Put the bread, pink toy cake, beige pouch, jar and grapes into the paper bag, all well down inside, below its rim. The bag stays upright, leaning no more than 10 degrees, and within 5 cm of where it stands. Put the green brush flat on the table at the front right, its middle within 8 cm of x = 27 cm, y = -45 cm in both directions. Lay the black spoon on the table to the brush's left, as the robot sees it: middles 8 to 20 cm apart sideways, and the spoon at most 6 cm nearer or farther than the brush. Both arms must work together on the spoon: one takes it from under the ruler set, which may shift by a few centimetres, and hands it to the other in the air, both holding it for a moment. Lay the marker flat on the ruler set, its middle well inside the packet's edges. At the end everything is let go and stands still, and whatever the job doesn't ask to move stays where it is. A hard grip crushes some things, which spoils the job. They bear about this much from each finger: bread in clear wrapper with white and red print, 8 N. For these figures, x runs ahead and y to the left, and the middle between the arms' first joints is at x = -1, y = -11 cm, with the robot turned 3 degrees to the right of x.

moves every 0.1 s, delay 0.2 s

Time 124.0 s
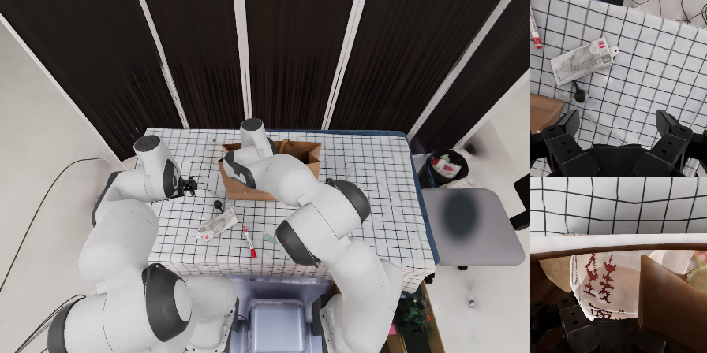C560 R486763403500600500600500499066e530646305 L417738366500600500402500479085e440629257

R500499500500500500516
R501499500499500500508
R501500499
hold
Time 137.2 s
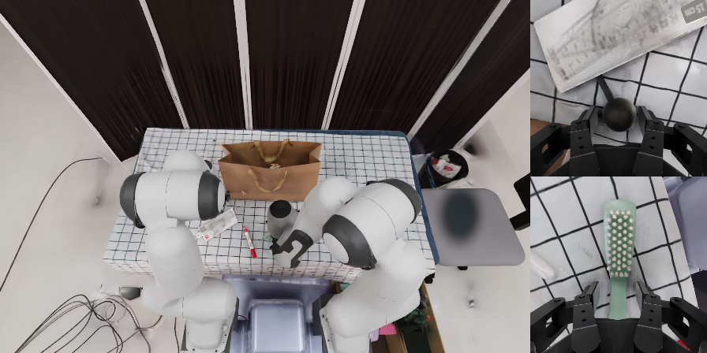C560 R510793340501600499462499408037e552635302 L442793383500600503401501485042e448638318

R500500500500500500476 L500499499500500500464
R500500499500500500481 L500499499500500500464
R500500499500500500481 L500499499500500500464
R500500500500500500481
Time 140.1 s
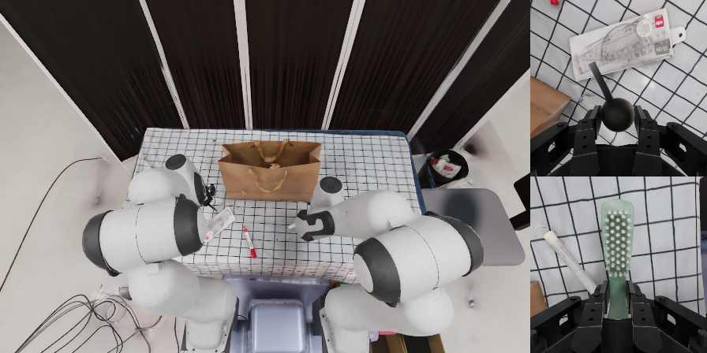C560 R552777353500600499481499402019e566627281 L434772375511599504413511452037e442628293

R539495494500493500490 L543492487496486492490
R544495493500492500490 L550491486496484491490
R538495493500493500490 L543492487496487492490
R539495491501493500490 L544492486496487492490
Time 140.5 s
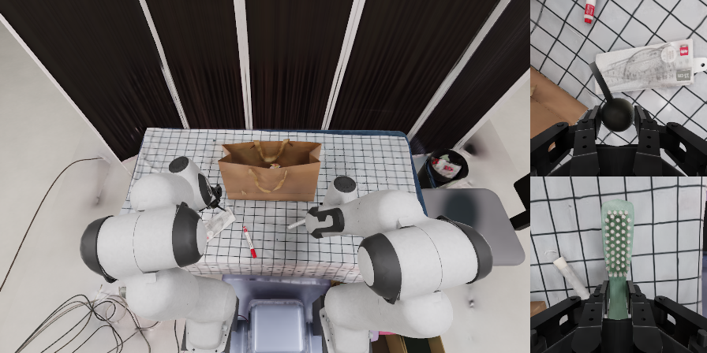C560 R561777353500600499486499401019e568627281 L443771373517598504419516444037e443628289

R539496490501493500490 L545491486495486491490
R543496490501492500490 L550491485495485490490
R536496491501493500490 L542492487495488492490
R536500492501493500490 L543491486495488492490
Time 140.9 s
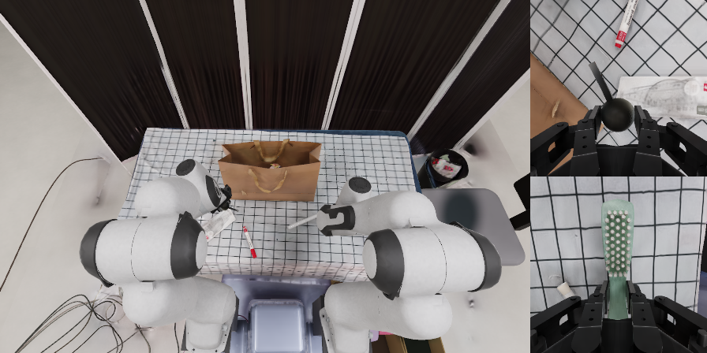C560 R573778352500600499491499400019e571627280 L455769370524597504428521434037e444627286

R535505492501493500490 L545491486494486492490
R538509491501492501490 L550490485493485490490
R532510492500494501490 L543492486494488492490
R522519493500495500490 L544492486494488492490
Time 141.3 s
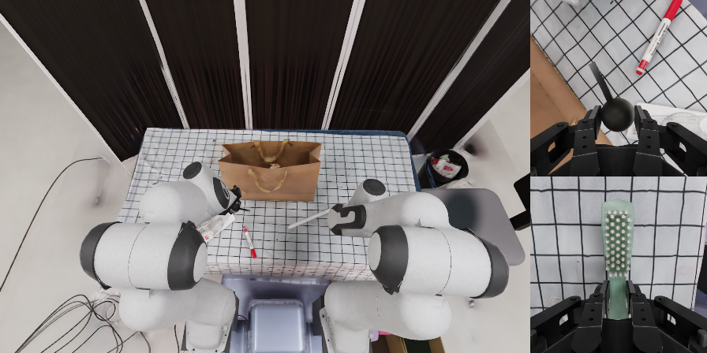C560 R585778351501600500497500400019e573627281 L469767367532595504439524424037e444627282

R511526496500496500490 L544492486493487492490
R505530497500497500490 L544492486493487492490
R503531496 L541492487493489492490
R502523497 L530493489494492494490
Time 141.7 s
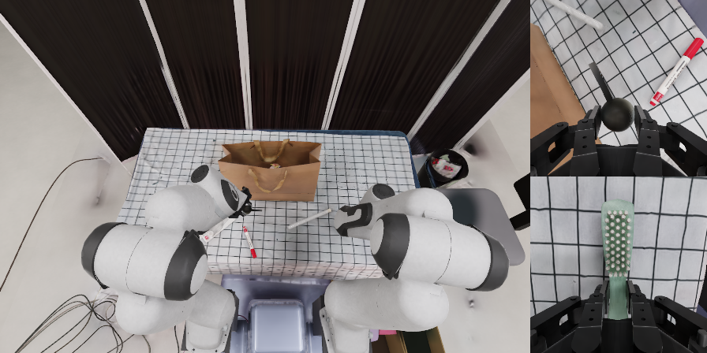C560 R591782350501600500500500400019e575628286 L479765364538592504448525418037e445626281

R501517499 L525494490495493495490
R500511502 L523494491495493495490
R499507503 L523495491495493495490
R499505503 L522495491495494496490
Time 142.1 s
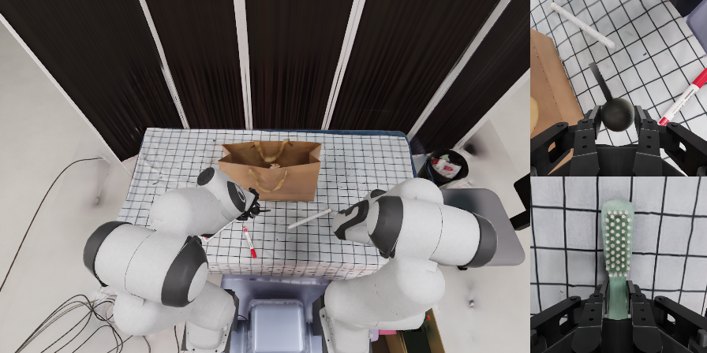C560 R591789348501600500500500400019e576630295 L487764362542591504455525414037e445626280

R499505502 L520496492495495497490
R499504501 L518496493496495497490
R500504501 L517495493496496497490
R500504501 L517495494496496497490
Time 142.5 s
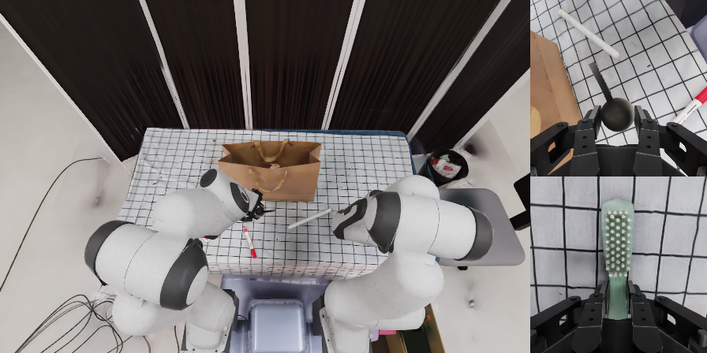C560 R591791349501600500500500400019e576631298 L491764361545589504460524412037e446626279

R500504501 L516495494496496497490
R501503501 L514496495496496497490
R501502501 L511497495497497498490
L510497496497498498490
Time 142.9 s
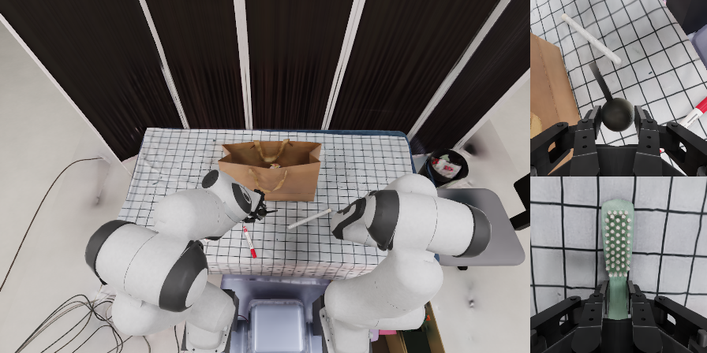C560 R591792349501600500501500400019e576632299 L493763360546589504462523411037e446626279

L509497496497498499490
L509497496497498499490
L508497496497498499490
L507497497
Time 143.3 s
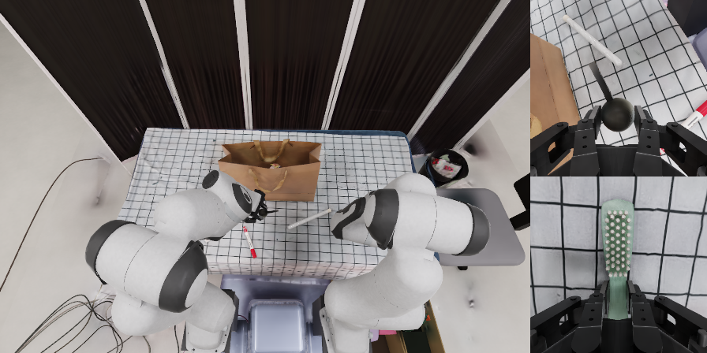C560 R591793349501600500501500400019e576632300 L494763360546588504463523410037e446626279

L505498498
L502498499
hold
hold
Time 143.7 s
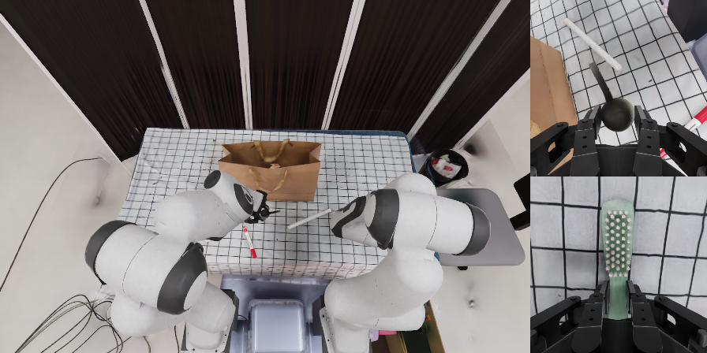C560 R591793349500600500501500400019e576632300 L496762359547588503465522409037e446626279

hold
hold
hold
hold
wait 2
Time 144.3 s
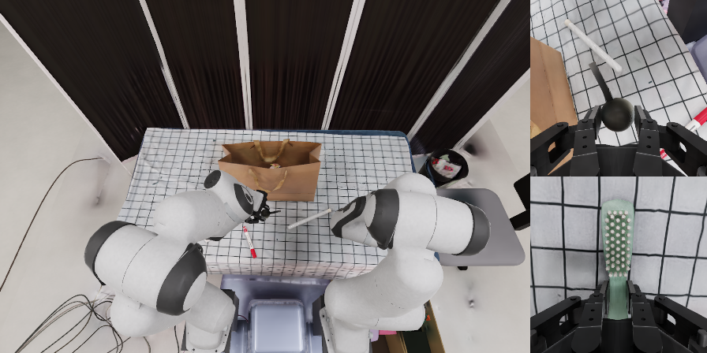C560 R591793349500600500501500400019e576632300 L496762359547588502465521409037e446626278

hold
R500500500500500500533
R500500500500500500533
R500500500500500500533
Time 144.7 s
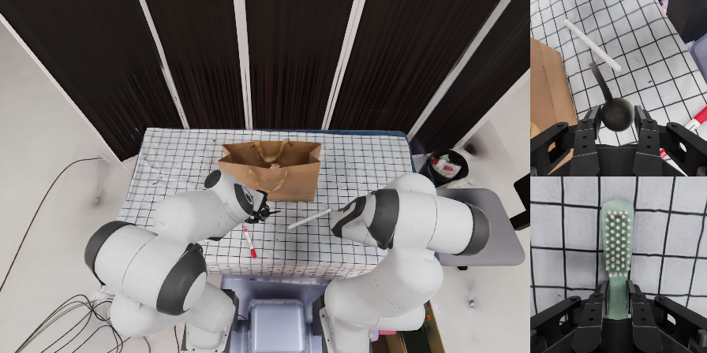C560 R591793349500600500501500400019e576632300 L496762359547588502464521409037e446626278

R500500500500500500524
R500500500500500500516
R500500500500500500507
hold
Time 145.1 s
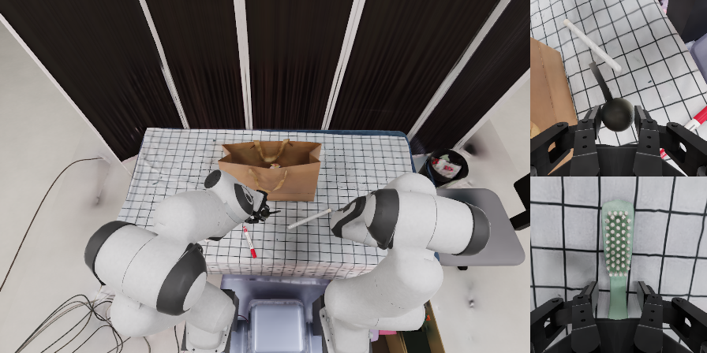C560 R591793349500600500501500400052e576632300 L496762359547588502464521409037e446626278

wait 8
R500488500
R499475500
R489456500499500503500
R478439500499500505500
R465440501500500508500
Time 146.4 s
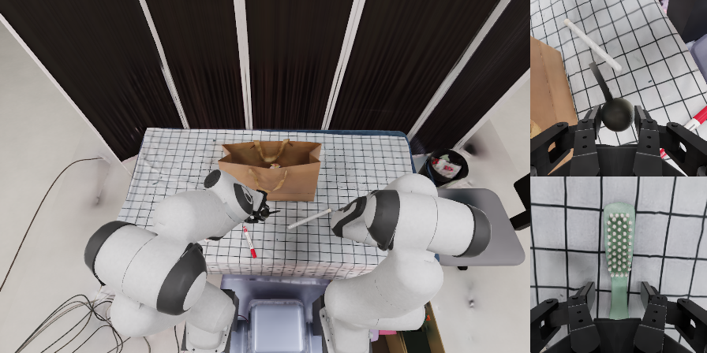C560 R592790349500600499501499400052e576631295 L496762359547588502465521409037e446626278

R456448501501501510500
R450459498501501512500
R462475493500500509500
R463481492499499509500
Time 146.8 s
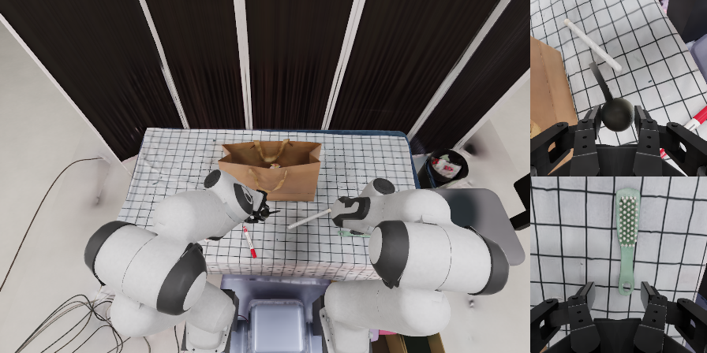C560 R581775353492600500501500400052e573627280 L496762359547588502465521409037e446626278

R461484492498499510500
R455482493498499512500
R465484495499499510500
R464482497499499510500
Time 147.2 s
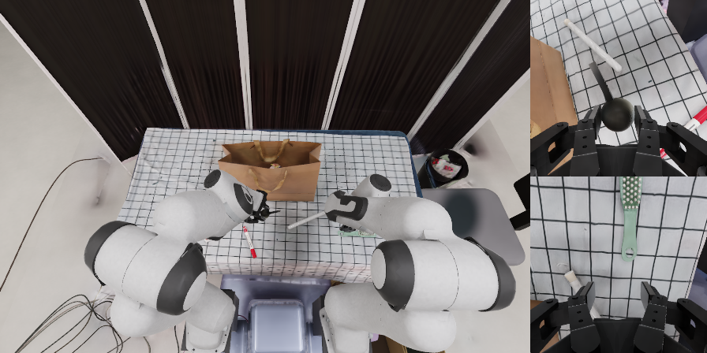C560 R572772353485599500501500400052e573626273 L496762359547588502465521409037e446626278

R461480498499500511500
R455478499499499513500
R465481498499499510500
R463481498499499511500
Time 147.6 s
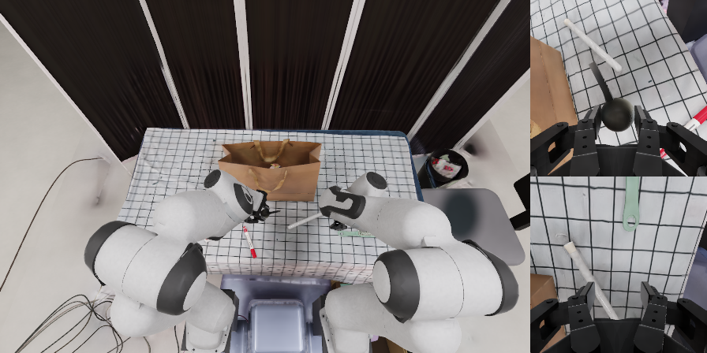C560 R560767354475597500500500400052e573626270 L496762359547588502465521409037e446626278

R461480498498499512500
R455478499498499513500
R465482498499499510500
R463481499499499511500
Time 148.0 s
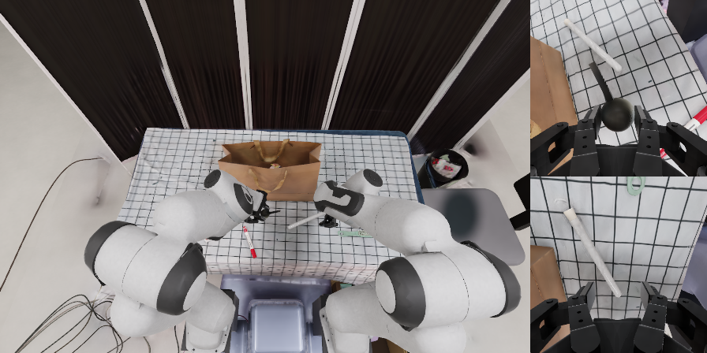C560 R549763356466594500500500400052e574626269 L496762359547588502465521409037e446626278

R460481498498499512500
R455478499498499513500
R465482498499498510500
R464482498499498511500
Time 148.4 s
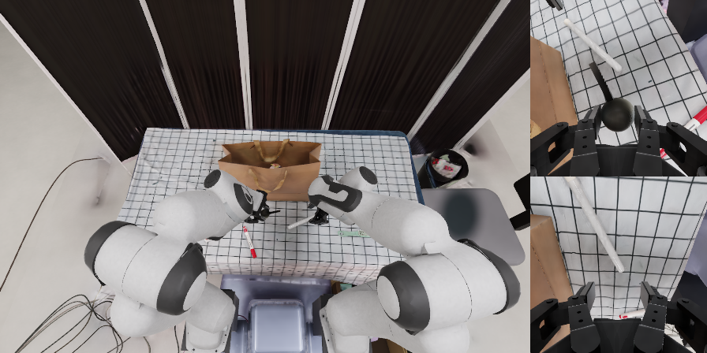C560 R539760357458591500500500400052e574626269 L496762359547588502465521409037e446626278

R464482498498498511500
R463482498498499511500
R466483499498499510500
R476488498498498508500
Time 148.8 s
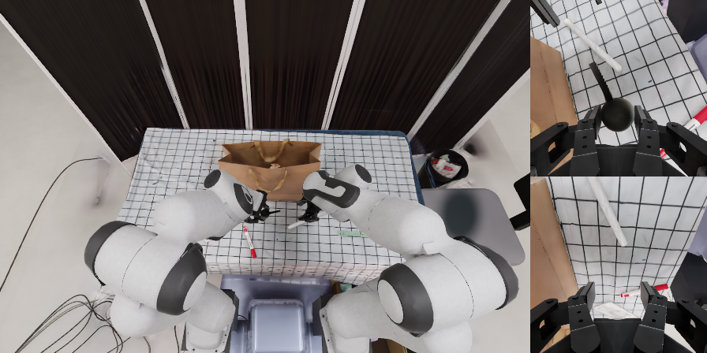C560 R528755359449586501500501400052e574626269 L496762359547588502465521409037e446626278

R480490498498498507500
R482492498498498506500
R483493498498498506500
R484493498498498505500
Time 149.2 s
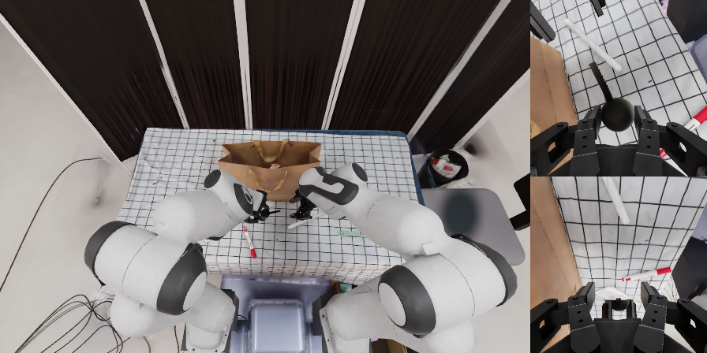C560 R521752359444583501500501400052e574626269 L496762359547588502465521409037e446626278

R485494497498498505500
R486494497498499505500
R486494497498499504500
R487495497498498504500
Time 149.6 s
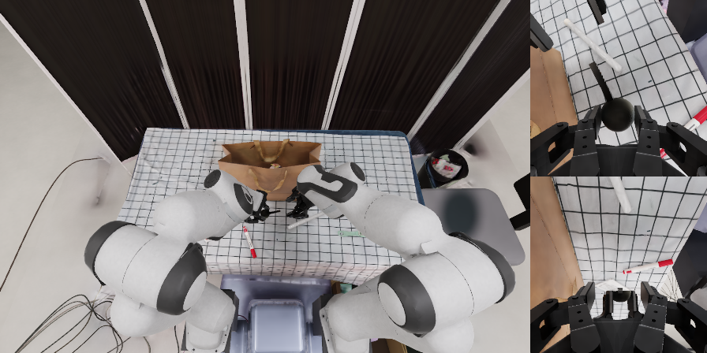C560 R518751360442582501500501400052e574626270 L496762359547588502465521409037e446626278

R489495497498498504500
R491496497498498503500
R494497497498498503500
R495498497499498502500
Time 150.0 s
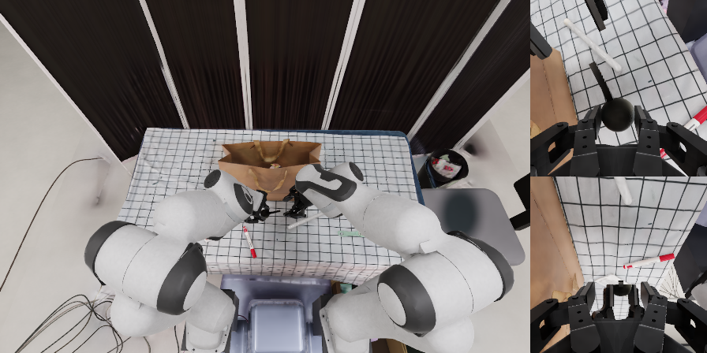C560 R516750360440580501500501400052e574626270 L496762359547588502465521409037e446626278

R495498496499498502500
R496498496498499502500
R496498497
R498498498
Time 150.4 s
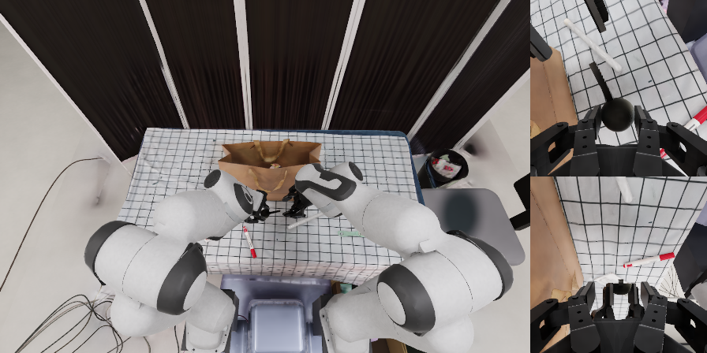C560 R515750360440580500501500400052e574626271 L496762359547588502465521409037e446626278

hold
hold
hold
hold
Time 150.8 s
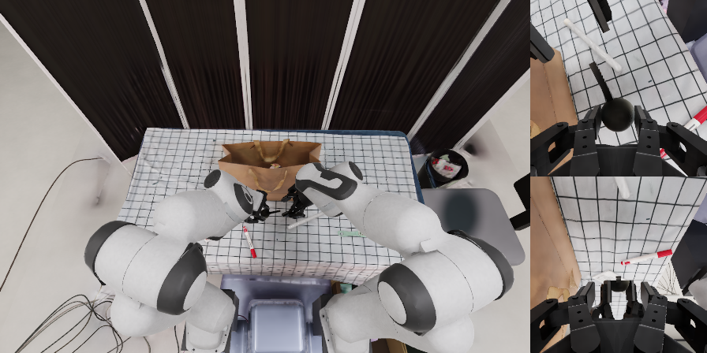C560 R514749359439579499501499400052e574626271 L496762359547588502465521409037e446626278

R494509500
R489516500
R489518500
R490521502
R491520503
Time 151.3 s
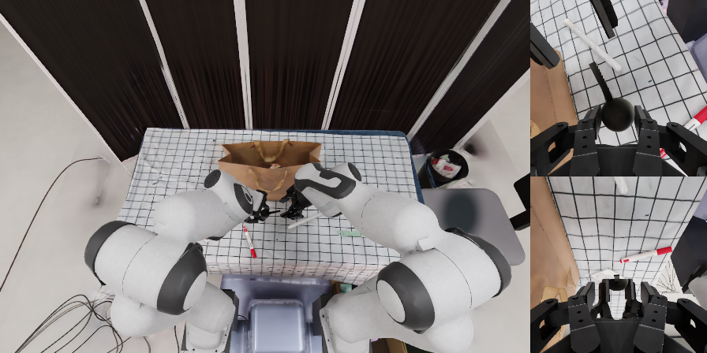C560 R512750358437578498501498400052e573626272 L496762359547588502465521409037e446626278

R492518504502500498500
R493515504503500498500
R494513504503500498500
R495512504503500498500
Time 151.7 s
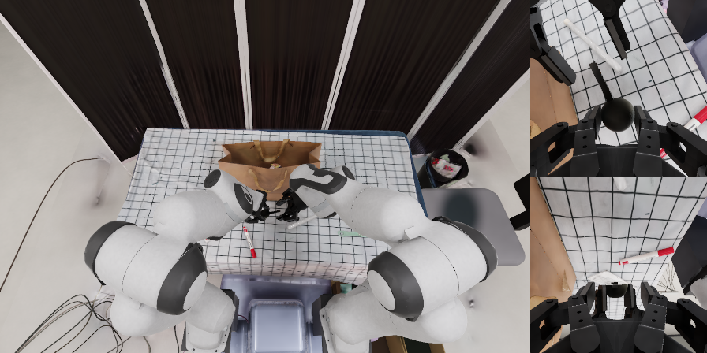C560 R509755358437578497501497400052e570627277 L496762359547588502465521409037e446626278

R495511503502500498500
R496511503502500497500
R496512503502500497500
R497510503502500497500
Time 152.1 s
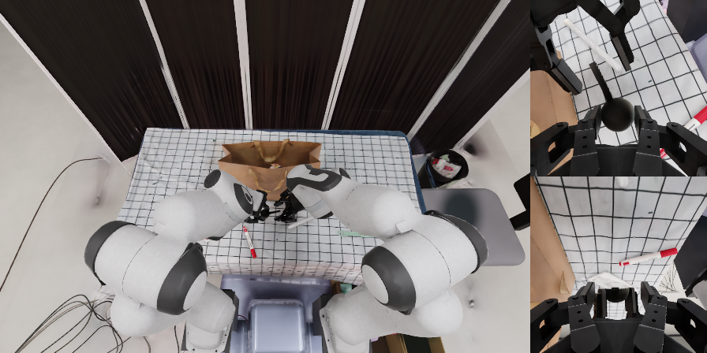C560 R507758358437577497501498400052e568627280 L496762359547588502465521409037e446626278

R499507503502500498500
R500505503502500498500
R501503503503500498500
R501503503503500498500
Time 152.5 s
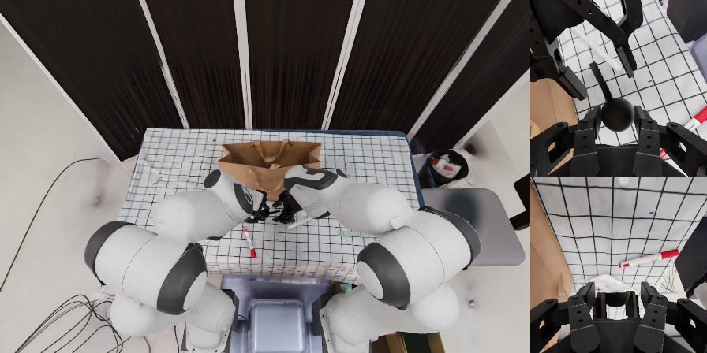C560 R506760358437578497502497400052e566627282 L496762359547588502465521409037e446626278

R501503503502500498500
R501503501
R501502501
R502501501
